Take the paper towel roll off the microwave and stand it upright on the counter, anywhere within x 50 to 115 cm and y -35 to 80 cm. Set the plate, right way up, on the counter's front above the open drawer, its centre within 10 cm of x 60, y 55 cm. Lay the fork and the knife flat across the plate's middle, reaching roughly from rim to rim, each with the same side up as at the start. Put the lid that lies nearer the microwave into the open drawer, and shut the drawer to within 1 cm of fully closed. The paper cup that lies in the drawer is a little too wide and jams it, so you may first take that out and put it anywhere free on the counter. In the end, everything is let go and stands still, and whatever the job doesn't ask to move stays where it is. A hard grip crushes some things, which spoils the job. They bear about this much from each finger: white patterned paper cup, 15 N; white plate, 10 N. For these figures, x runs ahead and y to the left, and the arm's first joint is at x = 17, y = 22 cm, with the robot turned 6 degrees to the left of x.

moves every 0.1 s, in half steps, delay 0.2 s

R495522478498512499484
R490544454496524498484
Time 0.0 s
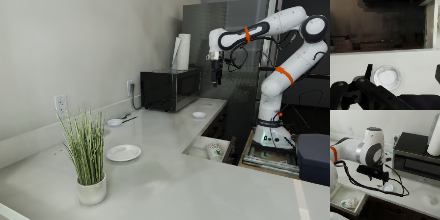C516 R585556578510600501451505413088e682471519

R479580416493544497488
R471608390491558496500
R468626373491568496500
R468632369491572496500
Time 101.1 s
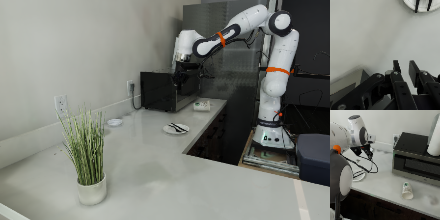C516 R521554568487597518415498447019e645464536

R536364618516496507500
R532362618516496509500
R527362618514496508500
R527362620514496508500
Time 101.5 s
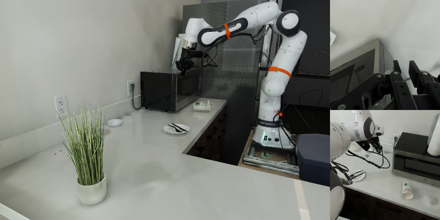C516 R527534586480594527416498445019e655464534

R525362619515496507500
R524362621515496507500
R523362623515496507500
R520364624515496507500
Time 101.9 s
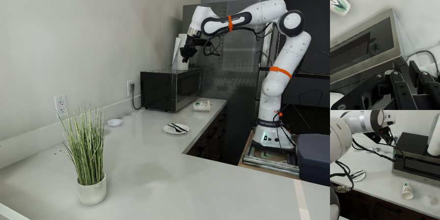C516 R533514604474590535417498444019e660464533

R520364624515496507500
R520364625515496507500
R516364628515496507500
R511366630515496507500
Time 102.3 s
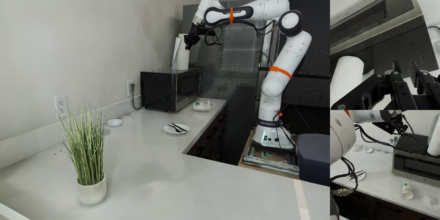C516 R539493622468584543419498442019e661464534

R508368631515496507500
R504370631512496508500
R489376636510496507500
R476382643509494509500
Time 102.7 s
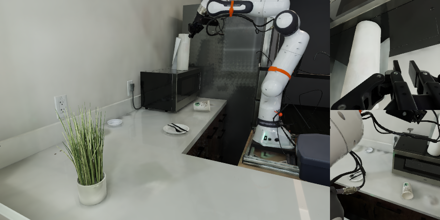C516 R547469643462577552419500441019e657464539

R447412645506494505500
R424438643505496502500
R409468621
R406488600
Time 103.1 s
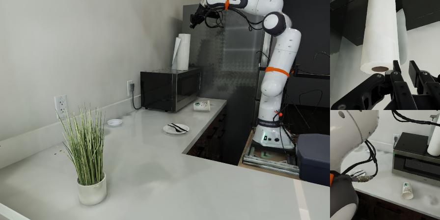C516 R548455660458572555420499440019e648464546

R423496564
R442496535
R458494514
R471492502
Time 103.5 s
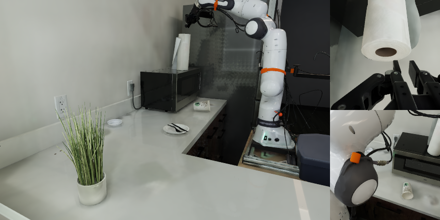C516 R540453674459571557419500441019e634468556

R476490500
R484484501
R489484499
R496486498
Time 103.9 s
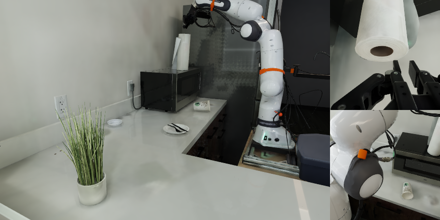C516 R536454675459573555420500439019e629470560

R502490496
R503496497
R503500497
R502504496
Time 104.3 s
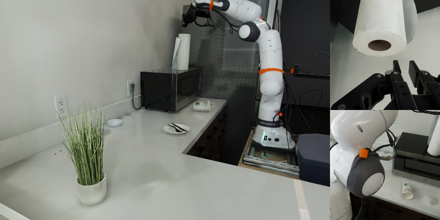C516 R536452675458572556420501439019e628471561

R500504496
R500504496
R500504496
R500504496
R500504496
R502504496
R502502496
R503502497
hold
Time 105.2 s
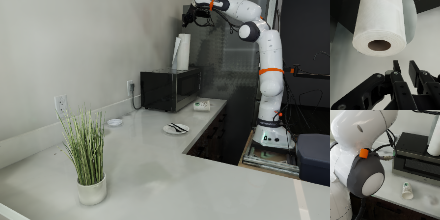C516 R536452675458572556421501439019e628471561

hold
hold
hold
hold
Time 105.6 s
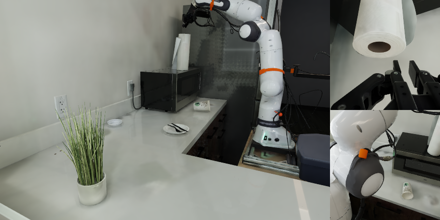C516 R536453674458572555421500439019e628471560

R498498504
R498498505
R491514516502500501535
R484530526502500501535
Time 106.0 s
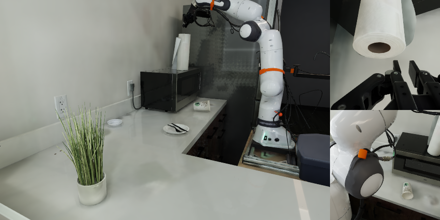C516 R536453674458572555421500439019e629471560

R478546534500500500531
R475556541500500500523
R474554539500500500514
R477550536502500501505
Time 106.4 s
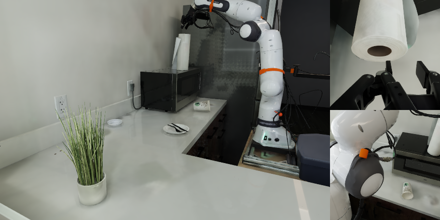C516 R534458677458572555421500439049e628471560

R482540529
R487532525
R488528521
R489526519
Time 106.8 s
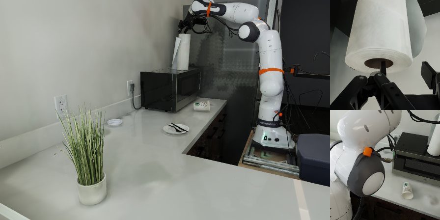C516 R532465680459572555420501440054e627471561

R491518516
R492510512
R494504508
R495500506
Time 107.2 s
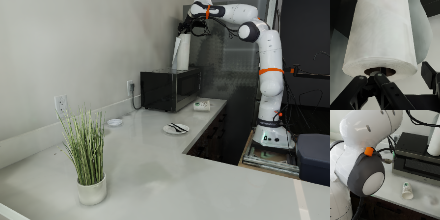C516 R531468682459572555420501440054e627471561

R495500506
R495500506
R497500507
R498498505
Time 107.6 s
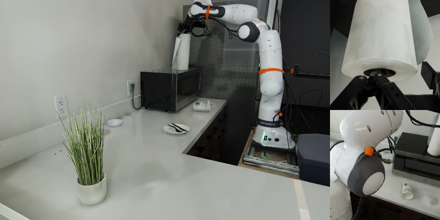C516 R530469682458572555420501440054e627471561

R498498504
R499496502
R497496501
R499496502
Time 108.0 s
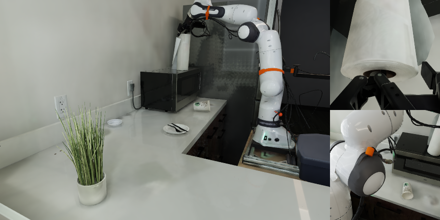C516 R530469683458572555421500439054e627472562

R499496502
hold
hold
hold
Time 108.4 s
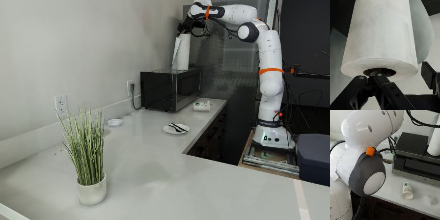C516 R530469683458572556421500439054e627472562

hold
R501500498498500499460
R502500496498500499460
R502500496498500499460
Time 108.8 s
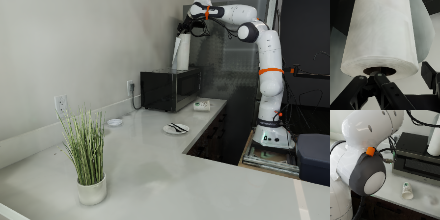C516 R530468683458571556421500439053e626472562

R502502496498500499460
R502504496498500499468
R502504496498500499472
R501504498498500499472
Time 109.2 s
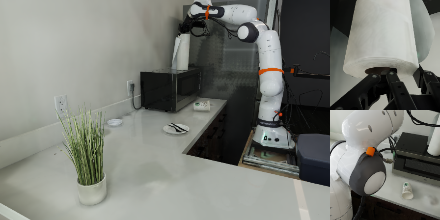C516 R530468683458571556420500439029e626472562

R501504498498500499472
R499504497
hold
hold
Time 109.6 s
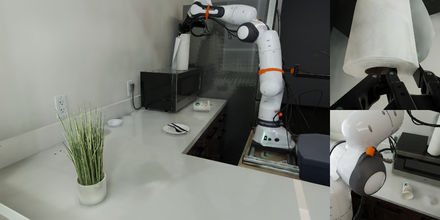C516 R530468683458572556420500439028e626472562

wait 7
R508478486
R520452476
R550438468
R580424469
R629434478
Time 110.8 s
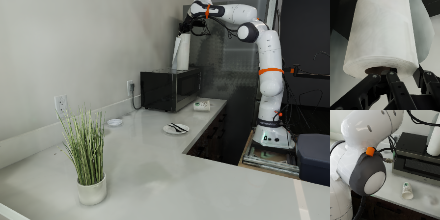C516 R531467681459573554421500439028e627472562

R670452485
R699474488
R712490484
R712496478
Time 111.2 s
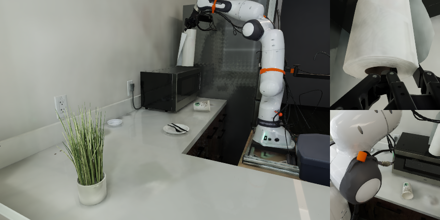C516 R545459680459573554420500440028e634469558

R707500476
R690516475505496504490
R674532476505496504490
R628574479505496504490
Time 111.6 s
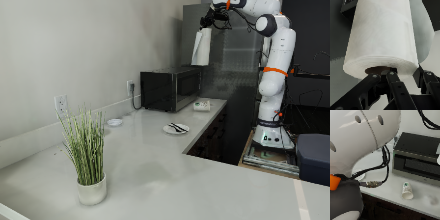C516 R575458680460574555420501441028e650465549

R590608486506496505490
R545646492506498505490
R518670495508498506490
R504682495509498504490
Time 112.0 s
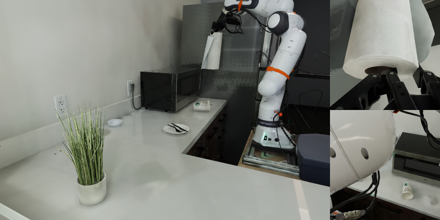C516 R594469678460575553420499440028e661464540

R502684495509498504490
R503680493512500503490
R503674493511500505490
R502662490511498505490
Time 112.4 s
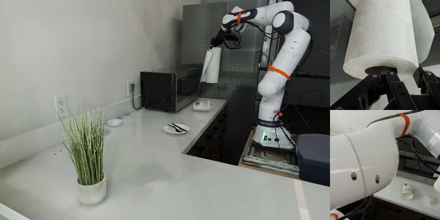C516 R593498680460575552420499440028e665465537

R502654492510498507490
R499630497511498505490
R496610500511498505490
R495578502511498505490
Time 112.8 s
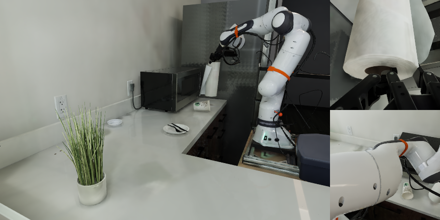C516 R593525679460575552420499440028e665465539

R496554505511498505490
R498534505512498503490
R499522506512500503490
R500508504512500503490
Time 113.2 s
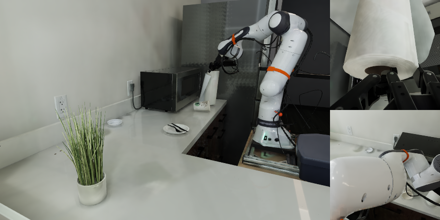C516 R593541678459575552420498440028e664465543

R501502503510500502490
R504502502508500502490
R504502502508500502490
R504502502508500502490
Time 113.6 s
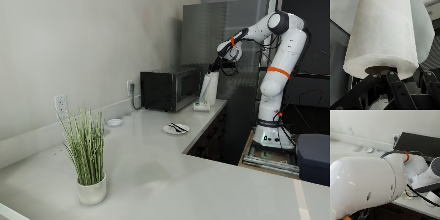C516 R592543679459574553420499440028e663465544

R504502502508500502490
R504502500506498501490
R505502498
R506502496
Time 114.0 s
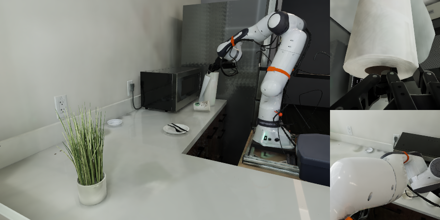C516 R592543679458573554420499440028e663465544

R506502496502500501526
R506502496502500501526
R506502496502500501526
R503498497502500501518
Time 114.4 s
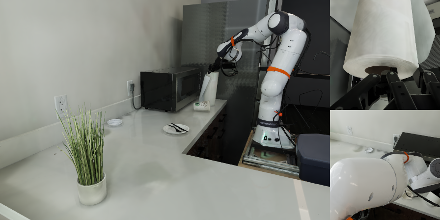C516 R592543679458573555420500439032e663465545

R498490499504500502510
R496486498
R496488498
R497490497
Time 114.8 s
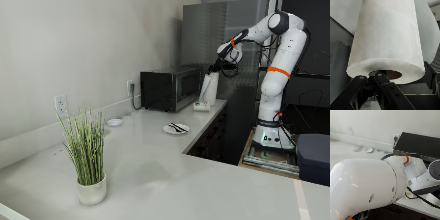C516 R593544679459573555420501440054e664465545

R499494497
hold
hold
hold
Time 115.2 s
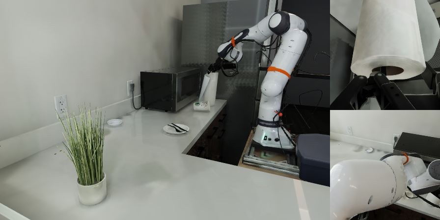C516 R593543679458572556420500440054e664465544

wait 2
R505484494
R511466485
R522440475
R533420462
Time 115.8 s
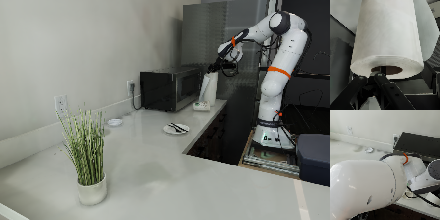C516 R592542679458571556421501439054e665465543

R541408453495502502500
R546402448493502501500
R541416453493502501500
R536432459494502499500
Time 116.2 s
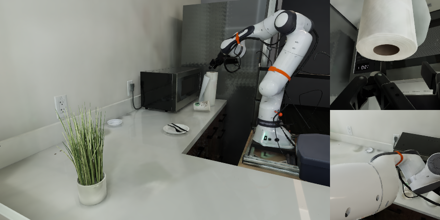C516 R595531675457570557421502439054e669466536

R524462476494502499500
R516484490495504498500
R510500498493504497500
R508508502493506497500
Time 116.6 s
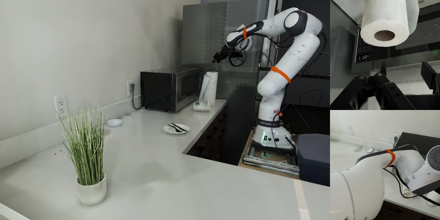C516 R599520669455570556422501438054e676468527

R508508502493506497500
R507508503493506497500
R506506505495504496500
R506502507
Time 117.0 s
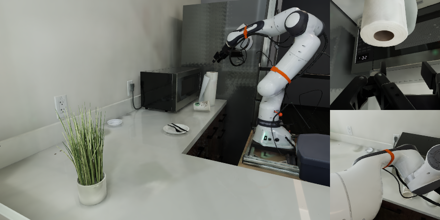C516 R600520668456570556421500438054e676468526

R503500508
R501498507
R498498505
R498498504
